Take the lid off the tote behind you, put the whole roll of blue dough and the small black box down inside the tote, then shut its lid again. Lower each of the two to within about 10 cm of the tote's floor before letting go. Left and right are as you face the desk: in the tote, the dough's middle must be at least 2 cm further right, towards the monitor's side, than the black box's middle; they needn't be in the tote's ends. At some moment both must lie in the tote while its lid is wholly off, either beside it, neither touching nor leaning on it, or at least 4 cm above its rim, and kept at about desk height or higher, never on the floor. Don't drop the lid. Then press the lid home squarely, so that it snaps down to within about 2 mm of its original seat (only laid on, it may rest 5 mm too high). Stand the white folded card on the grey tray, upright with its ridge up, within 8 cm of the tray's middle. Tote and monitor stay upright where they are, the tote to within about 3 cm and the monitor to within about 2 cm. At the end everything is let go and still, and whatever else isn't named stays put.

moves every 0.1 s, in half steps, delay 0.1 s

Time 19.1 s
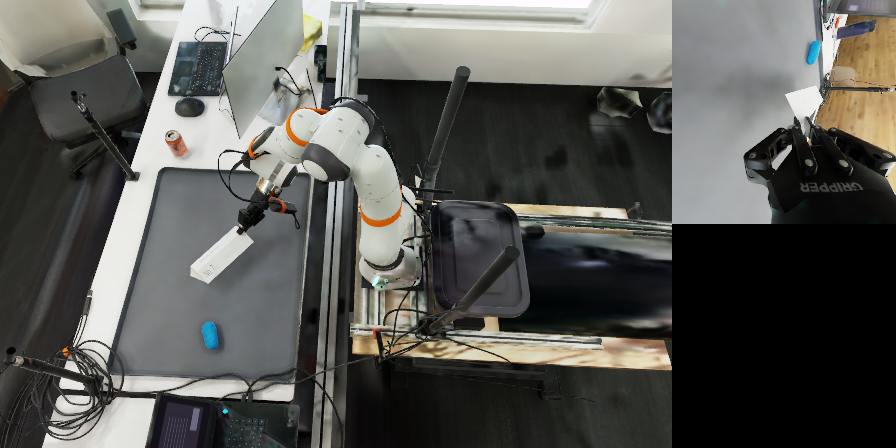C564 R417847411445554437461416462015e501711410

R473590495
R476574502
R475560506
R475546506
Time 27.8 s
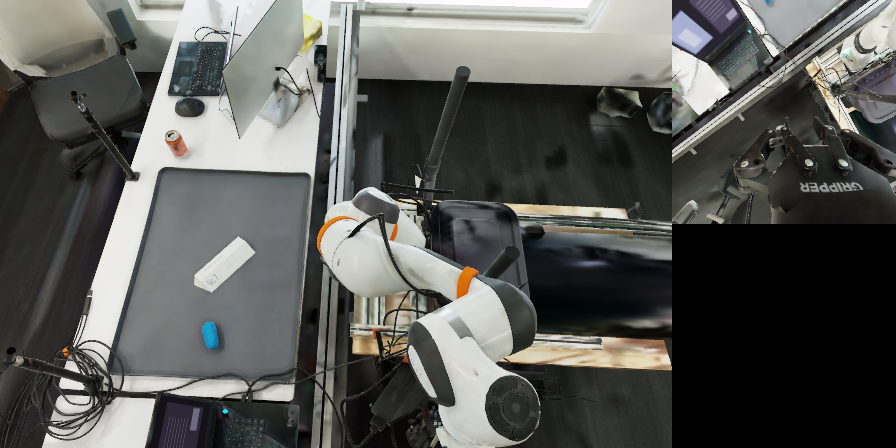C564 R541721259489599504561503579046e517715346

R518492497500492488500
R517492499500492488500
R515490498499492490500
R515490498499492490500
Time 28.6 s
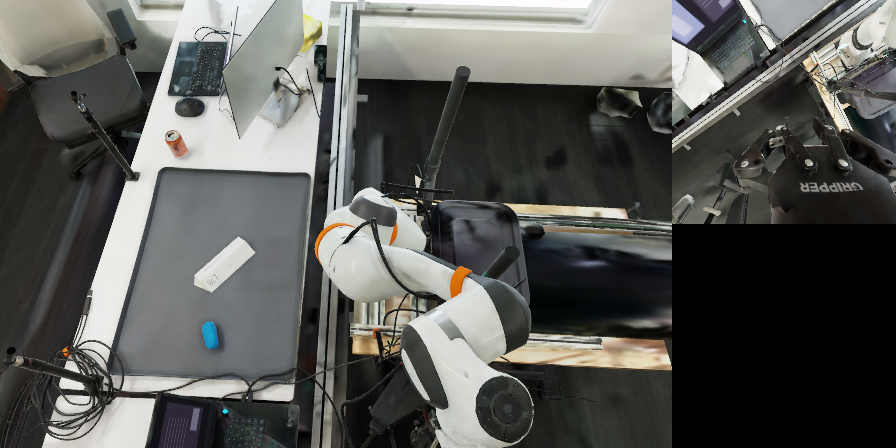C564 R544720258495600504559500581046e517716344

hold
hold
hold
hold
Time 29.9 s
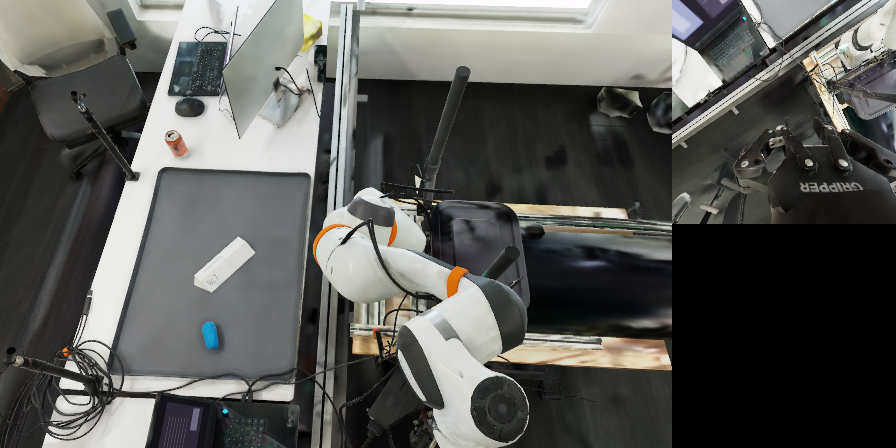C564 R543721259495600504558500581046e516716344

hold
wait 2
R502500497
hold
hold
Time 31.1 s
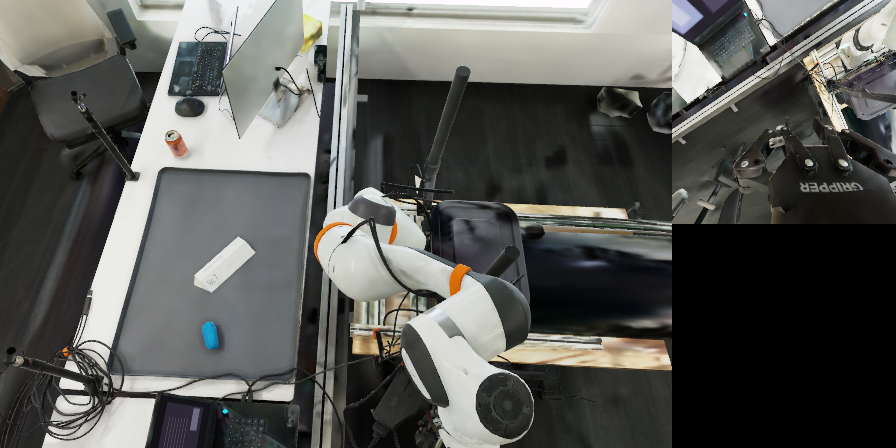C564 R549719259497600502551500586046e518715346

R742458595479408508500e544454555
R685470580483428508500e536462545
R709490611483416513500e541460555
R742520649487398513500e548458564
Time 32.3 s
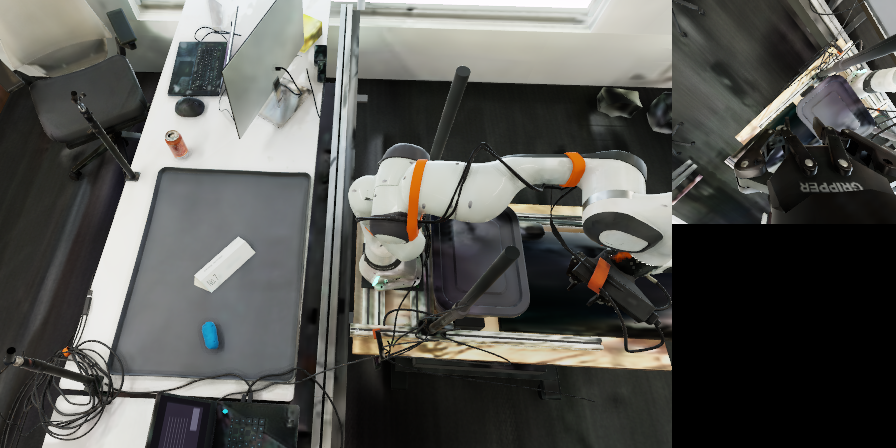C564 R645744329492599491423500564046e539701369

R575692707519420523500e560490567
R549644661516438517500e541494548
R530662666517440518500e546496551
R512662662522442518500e545500549
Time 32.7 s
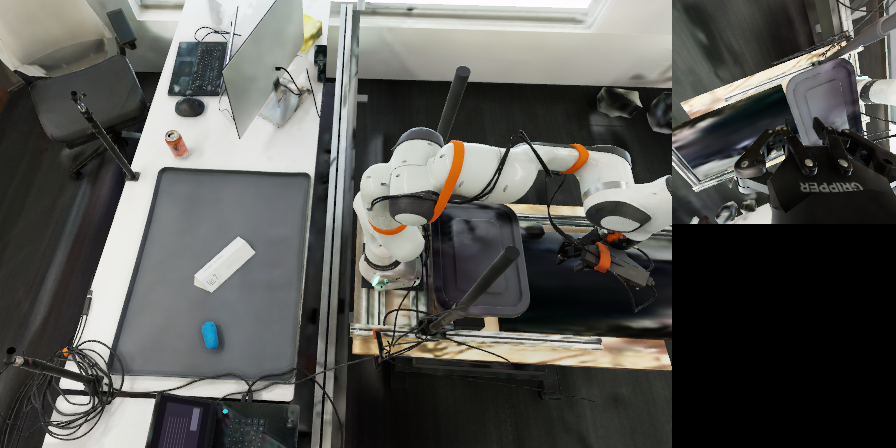C564 R654771354482598495408485535046e548699378

R496666661525446517500e543502545
R486644639521454515500e537502539
R485596601514466511500e524502526
R493540566508478502500e509500512
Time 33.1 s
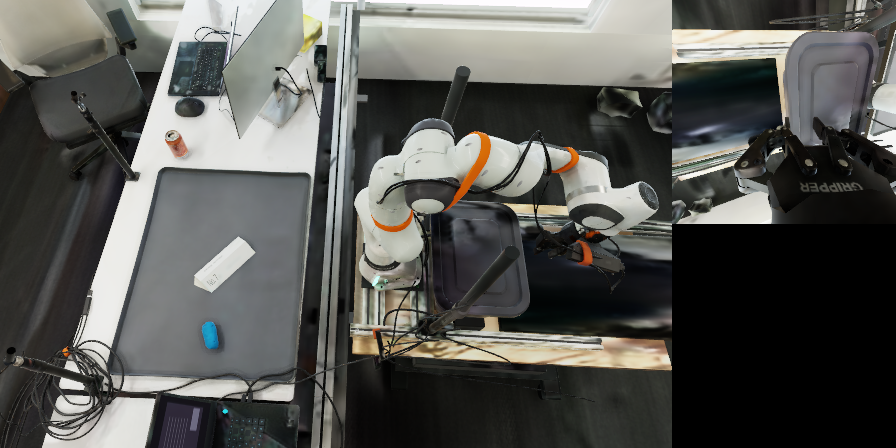C564 R652798373472596502405472512046e555700384

R502500543504486498500
R506478536503490495500
R505472534503490495500
R505472534503492495500
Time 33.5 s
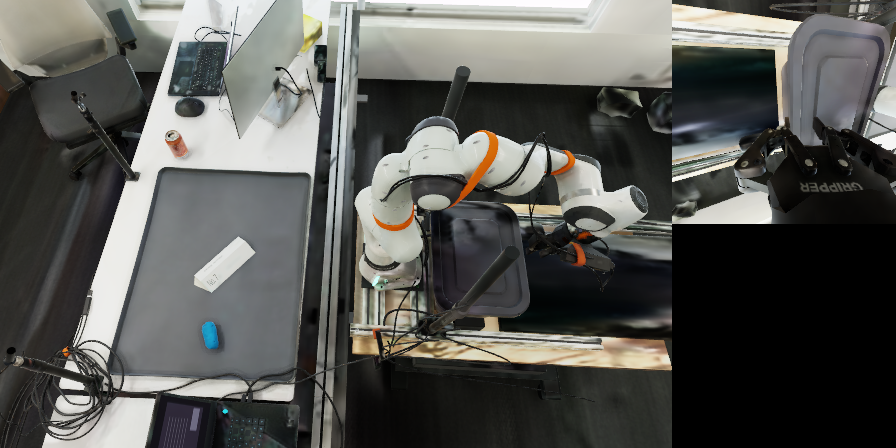C564 R652801374471596502405471509046e557700386

R507472535503492495500
R505474531500494496500
R503478518
R500486507
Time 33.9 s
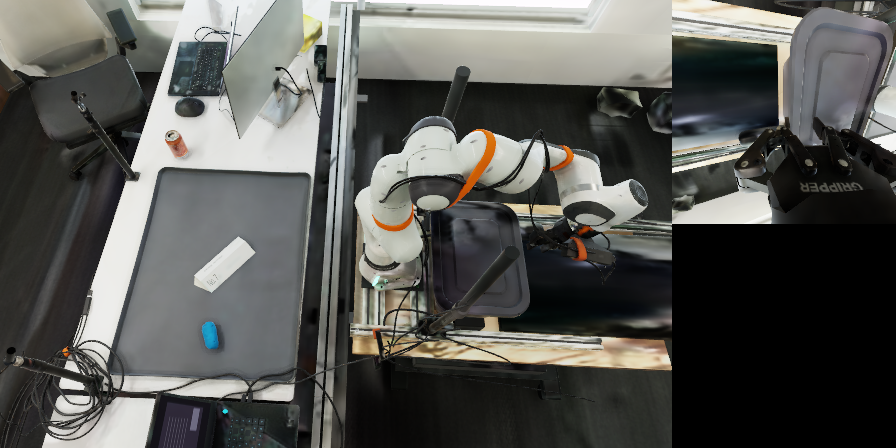C564 R653799379473596503404473505046e556700386

R497494498
R497498493
R496502495
R496502495
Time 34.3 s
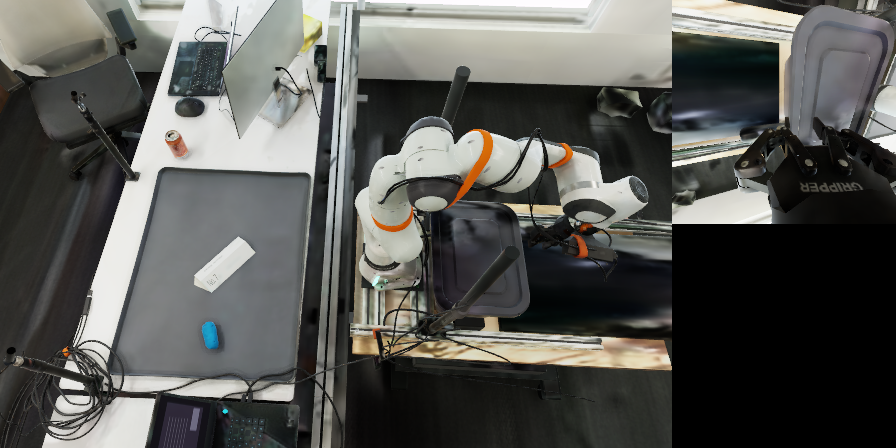C564 R653798379474596503404474505046e555699385

R496502495
R498502496
R498502496
R500502496
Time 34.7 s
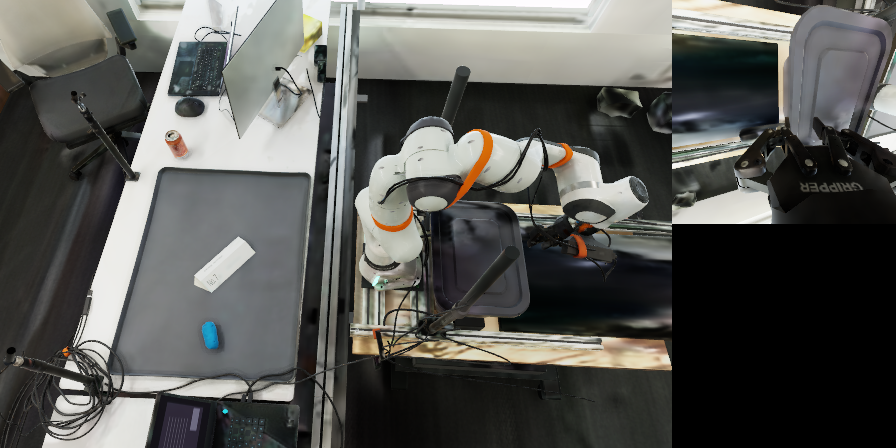C564 R652798379473596503404473506046e555699385

hold
hold
hold
hold
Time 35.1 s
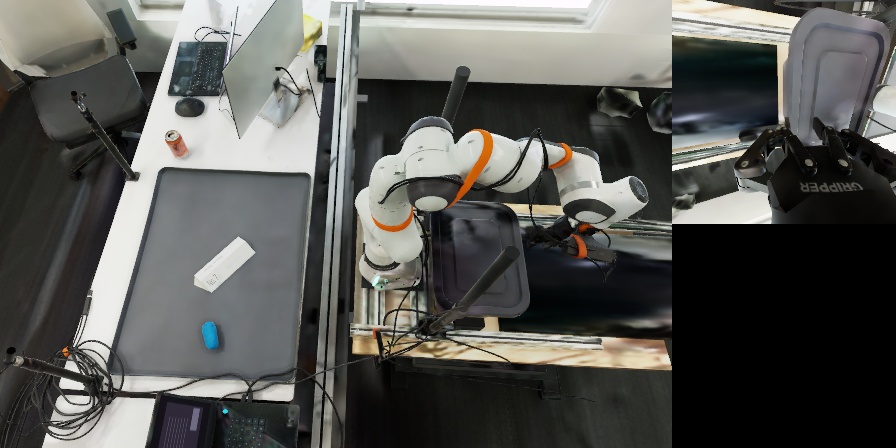C564 R652798378473596502404473506046e555699385

hold
hold
hold
hold
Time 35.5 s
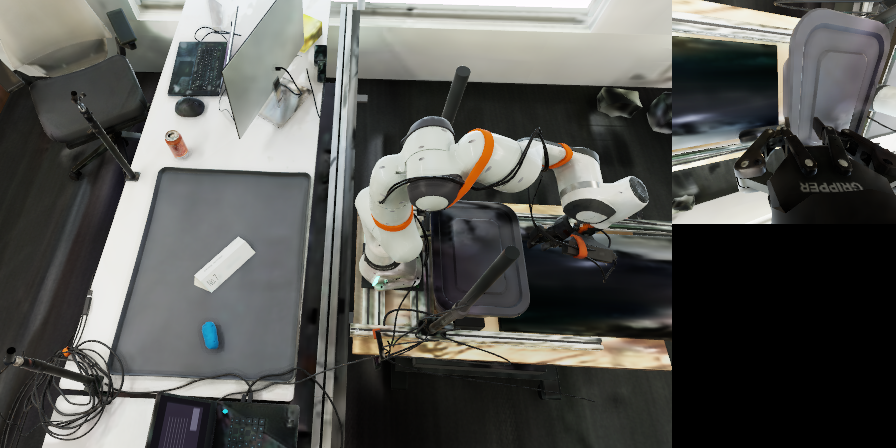C564 R652798378473596502404473506046e555700386

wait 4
R491528499
R484558500
R482564499
R484574500
R485574498
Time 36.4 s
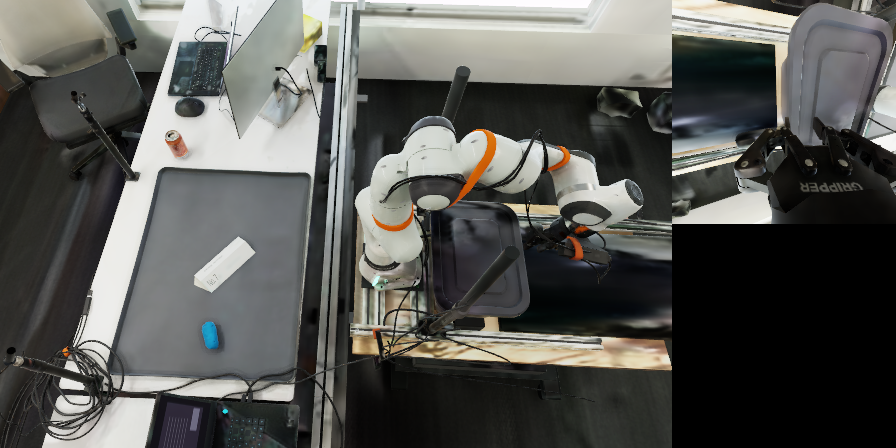C564 R650804378470595501405470506046e556700386

R486570501503500495500
R486566501504500493500
R489552503504500493500
R493542503504500493500
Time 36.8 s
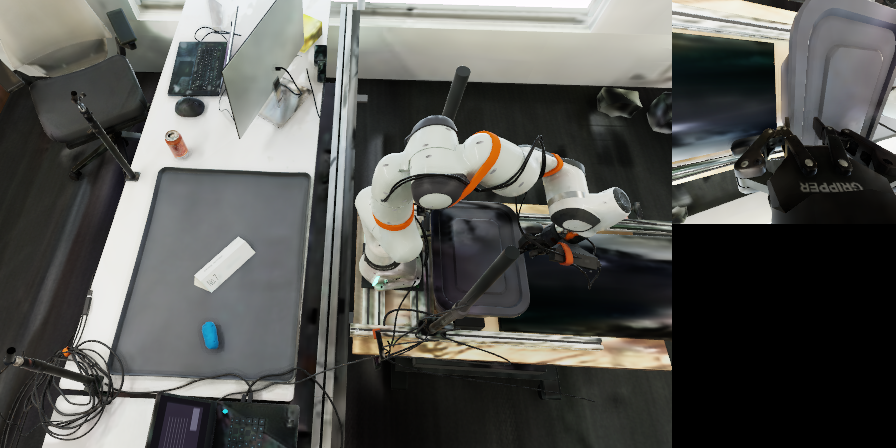C564 R648812378470595500405470507046e558700387

R495534504504500493500
R497532505504500493500
R498526503504500493500
R500522504504500493500
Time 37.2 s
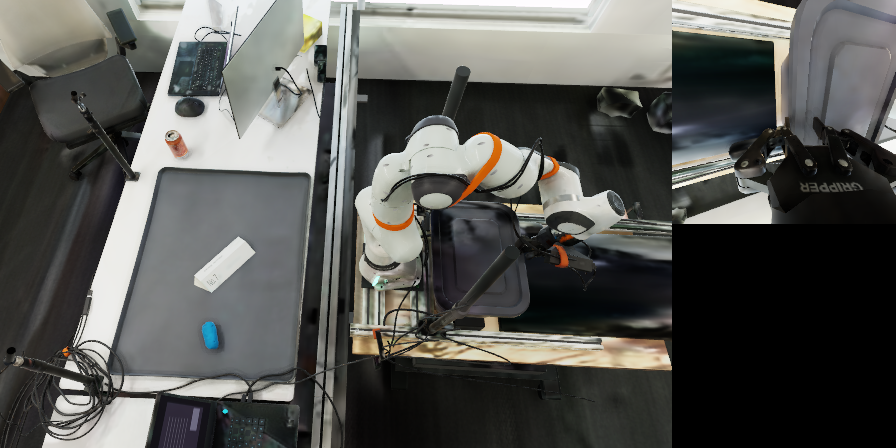C564 R647815378470595500405470507046e558700387

R500516504506500494460
R502514504506500494460
R502514504506500494460
R501514505506500494466
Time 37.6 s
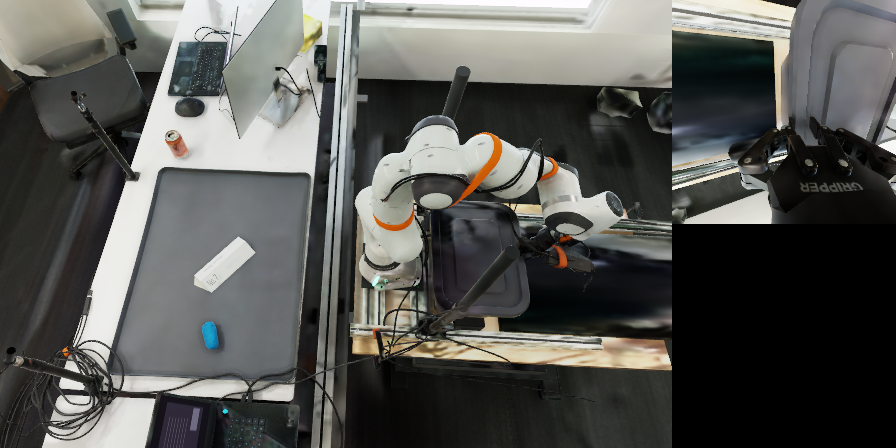C564 R647815378471596500405471507030e558700387

R499514506505500496471
R499514506505500496471
R499514506505500496471
R499514506505500496490
R499514506505500496490
R499514506505500496490
R499514506505500496490
R497502505505500496490
R493490503505500496490
R493482503505500496490
R491472504505500496490
R488466504505498496490
R485458505505498496490
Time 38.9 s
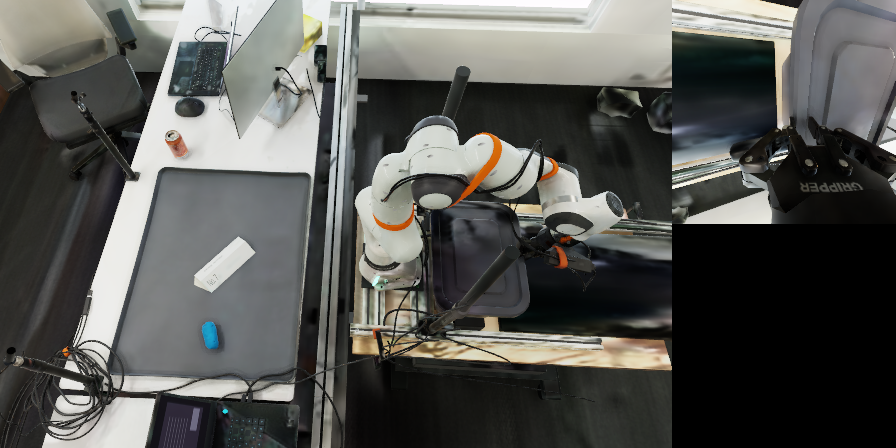C564 R647815378471596501404471507029e557700386

R485448505
R482438506
R482424506
R482414506
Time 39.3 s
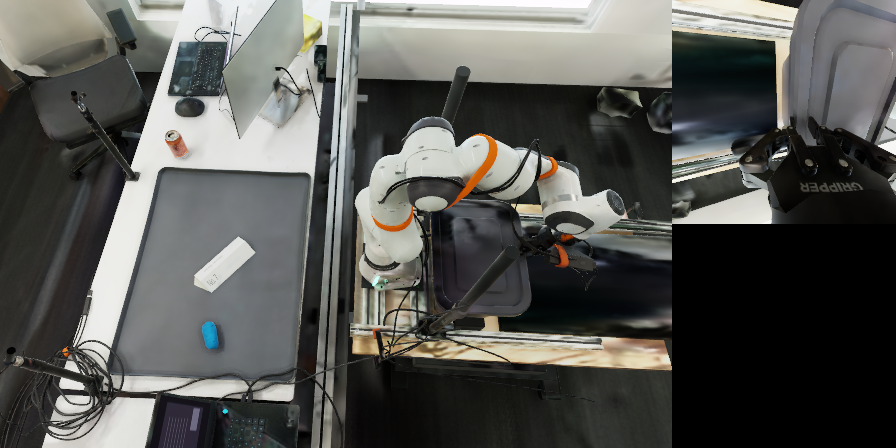C564 R647811378473596502404473506029e554699385

R488398504
R493388503
R495410501
R493436500
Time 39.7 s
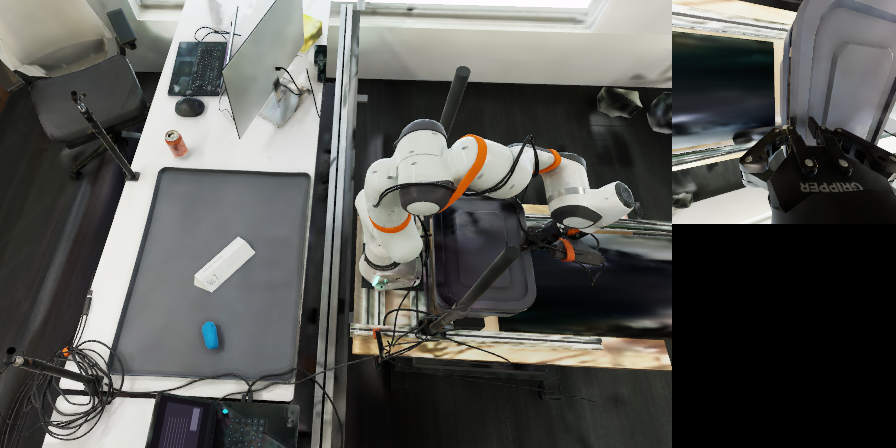C564 R647799379474596504404474505029e550699382

R488462500
R487476499495502504490
R487480499495502504490
R488480500
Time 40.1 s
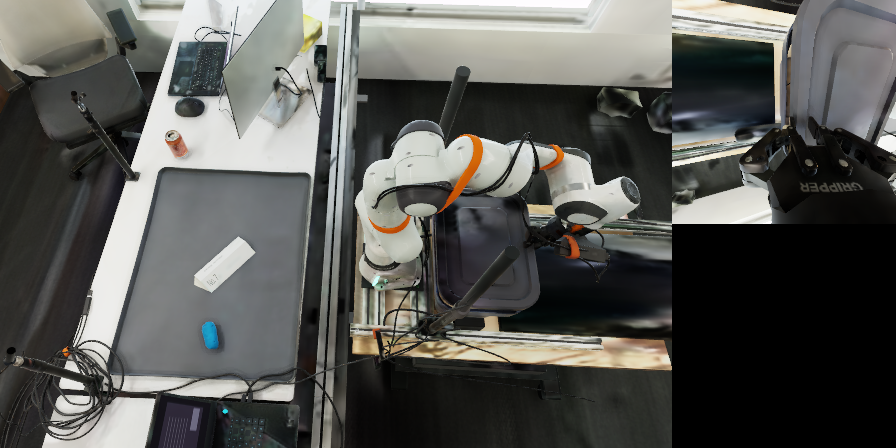C564 R647797379474596503404473505029e549699382

R491480499
R493484500
R496490500
R498496499
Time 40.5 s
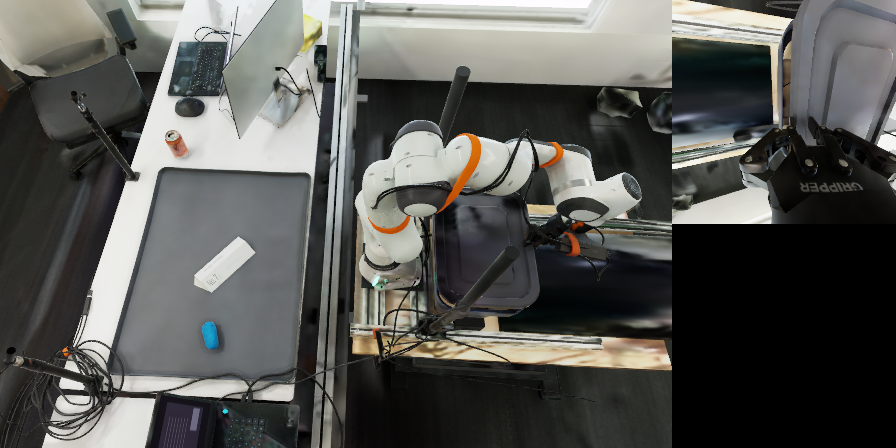C564 R646794379473596502404472506029e548699382

hold
hold
R500504500
R500504500
R500504500
R500504500
R500504500
R500504500
R500504500
R500504500
R500504500
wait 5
R531502488500508500490
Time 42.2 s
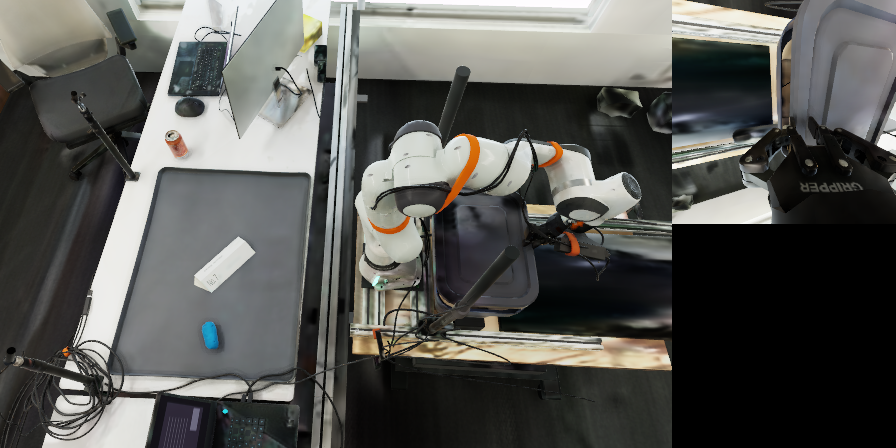C564 R646794379472596502404472506029e549699382

R558502477500516500490
R573502472502518501490
R591502469501524503490
R601504468501526503490
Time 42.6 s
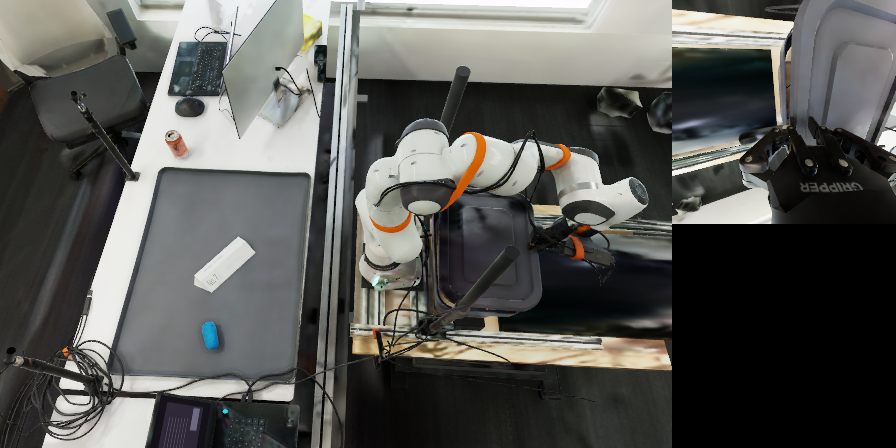C564 R651795375472596503405472514029e555700385

R608502465501526505490
R589500472501520505490
R587498469501526505490
R588496462502530504490
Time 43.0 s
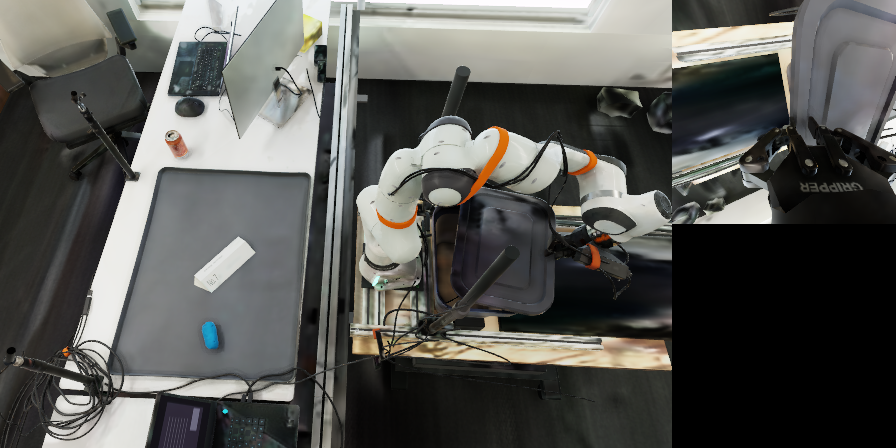C564 R664797370472596506408471526029e568703390

R581492463502530504490
R580490457502540504490
R580490457501546503490
R579490455502554501490
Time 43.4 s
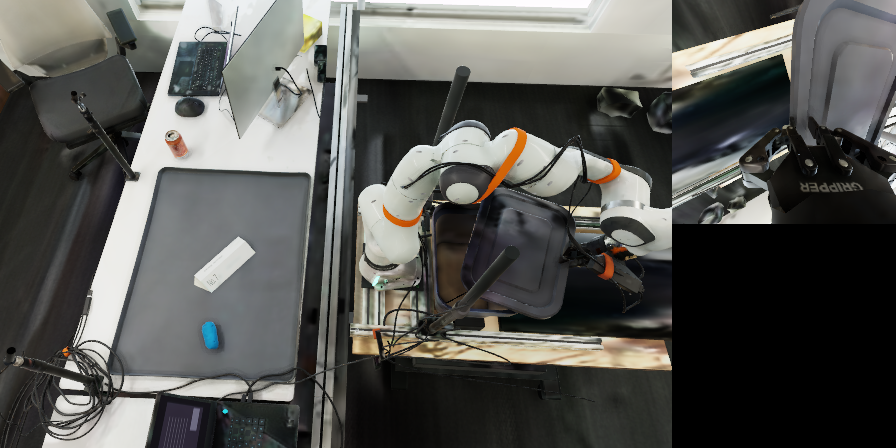C564 R673797364472595512414470542029e580709392

R576490452502556501490
R572490450502558501490
R571490452500558500490
R571490457500558500490
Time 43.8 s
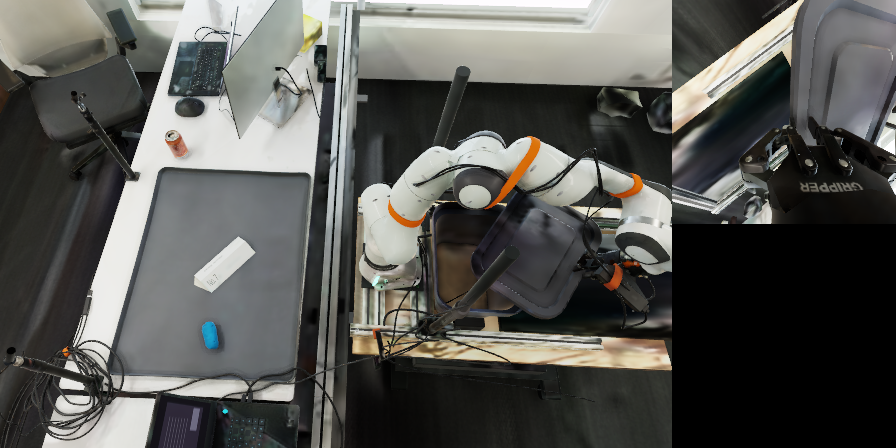C564 R682799356477595520430470564029e589715390

R571490461500556500490
R570490465500556500490
R570490465500558500490
R571490468500558500490
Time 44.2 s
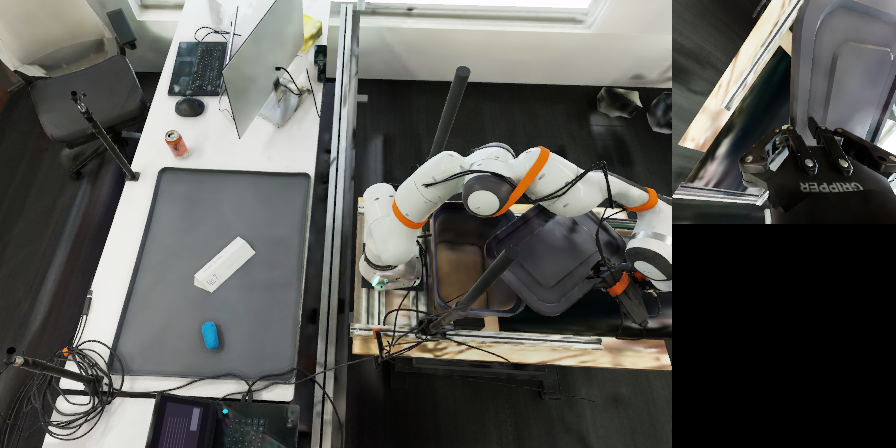C564 R690800350483595525451470582029e596720387

R572490471501558498490
R570492473501558498490
R568494473501558498490
R564502476499558497490
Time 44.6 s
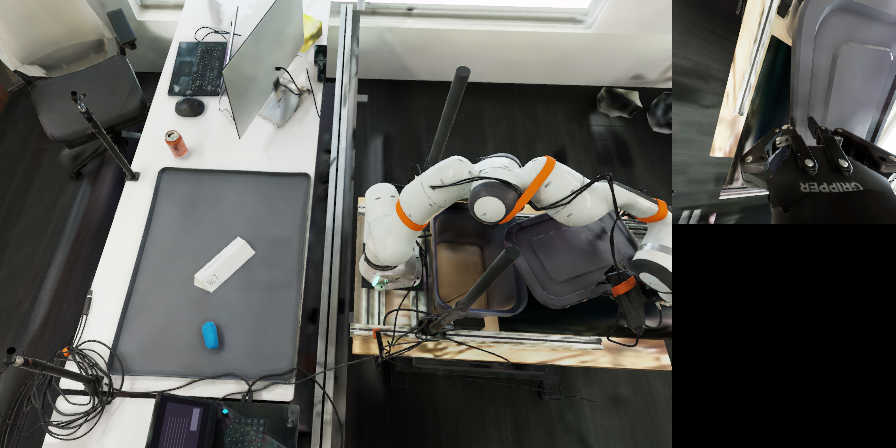C564 R698802346490595529476469592029e600725385

R561510476499558497490
R557534479499546495490
R552554480499532495490
R545564480499522495490
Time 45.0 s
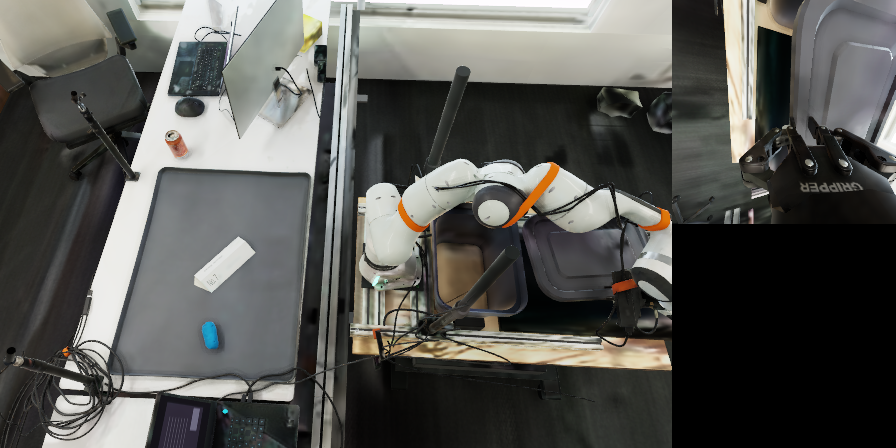C564 R703808344495595531498469595029e604729384

R534574486500516493490
R525576490500512493490
R519578495501510491490
R516554496501508491490
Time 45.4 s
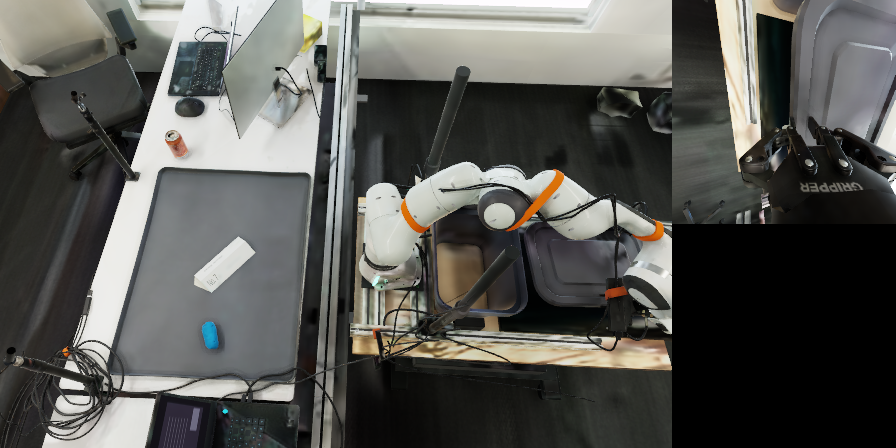C564 R705823342495595530503470595029e607734384

R514554497501506491490
R513556498502504489490
R513566498502502489490
R513554498502502489490
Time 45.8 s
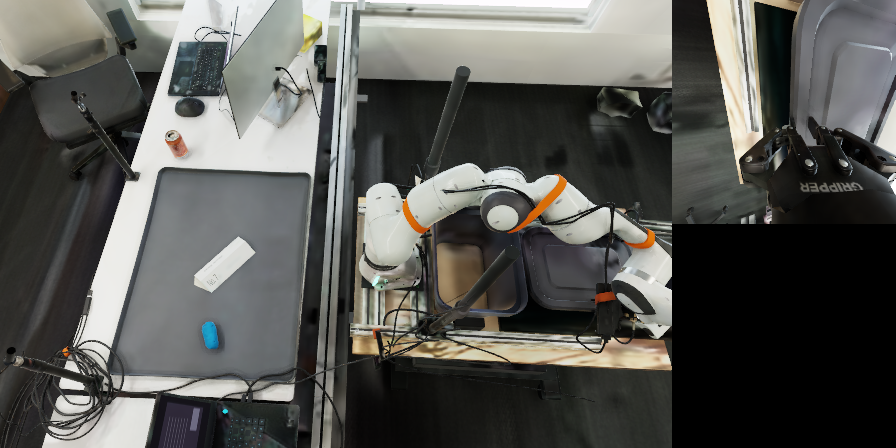C564 R704834343496595530506470595029e609737385

R512558496500502488490
R513562494500502488490
R513570494500502488490
R513554494502502489490
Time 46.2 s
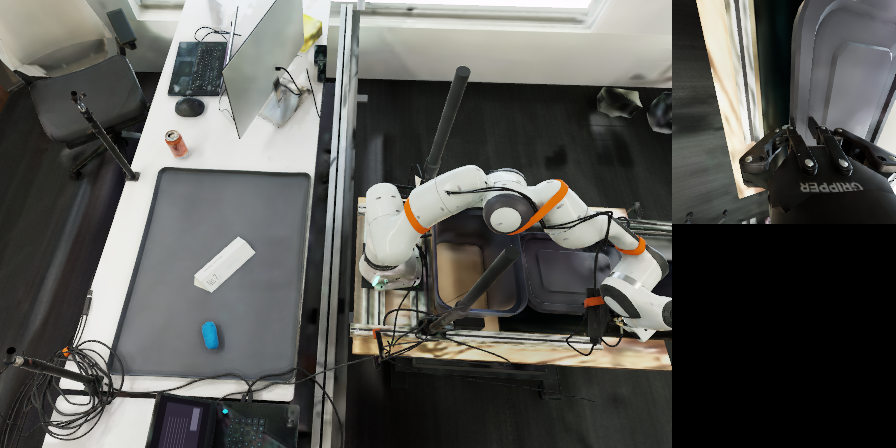C564 R703846343496595530507470595029e611740385

R513554494502502489490
R514552492500502488490
R517542492500500488490
R517534492499500490490
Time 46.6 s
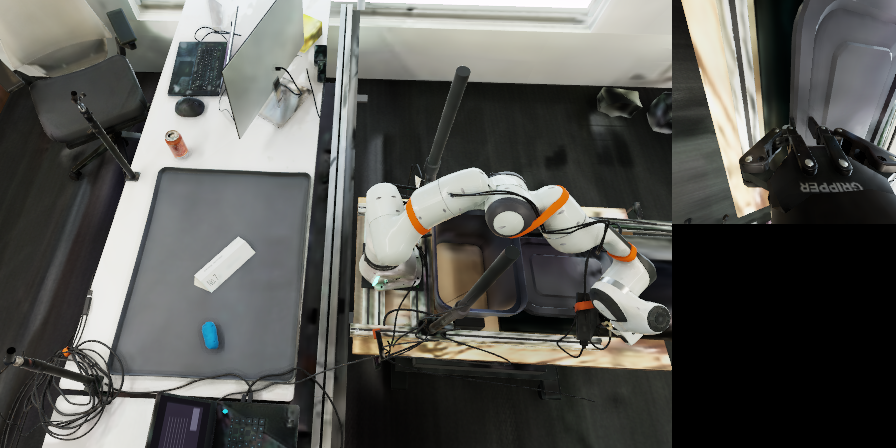C564 R702857343496595530507470595029e613744385

R520526491499500490490
R520522491500500488490
R522520490500500488490
R521522489499502490490
